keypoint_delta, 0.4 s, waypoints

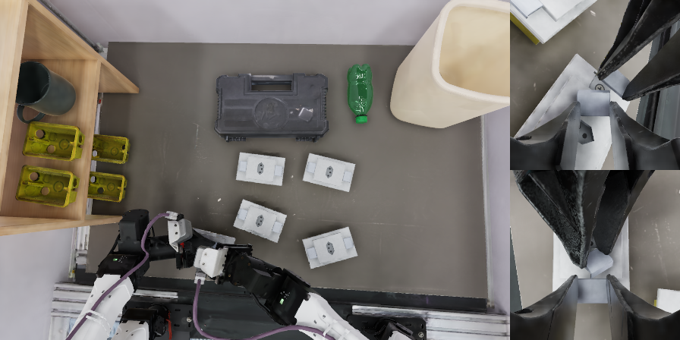R -131 770 -121, -79 58 19, 23 -1 97, 26. L -162 785 -110, 94 33 10, 26 -50 -82, 26. Camera 861, -6 99 11, 100 6 0

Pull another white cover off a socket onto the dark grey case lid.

R489491506496484529484484479 L494515492484536520495510476
